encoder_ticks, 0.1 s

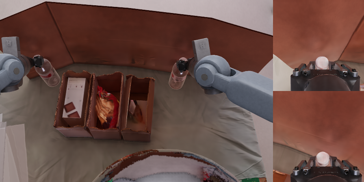R joints -8 44 -52 95 97 -27 42, 559 -162 217, 53 12 -84, 21 -98 0, 34. L joints 4 -26 55 -87 -102 23 -28, 572 390 216, 54 2 -84, 6 -100 1, 33. Camera 78 17 1186, 35 0 -94, -1 -100 0
1961,2546,1458,3127,3154,1741,2532,34,2089,1752,2678,1059,883,2313,1728,33

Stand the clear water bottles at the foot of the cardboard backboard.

1990,2547,1416,3123,3165,1763,2529,54,2089,1749,2680,1064,888,2312,1727,54
